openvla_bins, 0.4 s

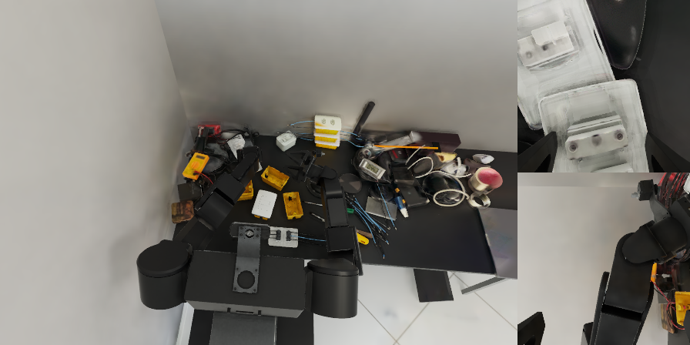R 115 -45 1216, -88 -41 23, 0 50 87, 99. L -44 -73 1450, -5 3 100, 99 -13 5, 65. Camera 1221, 1 -53 -85

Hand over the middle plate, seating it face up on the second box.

123 108 150 128 120 116 254 129 128 128 128 129 128 66
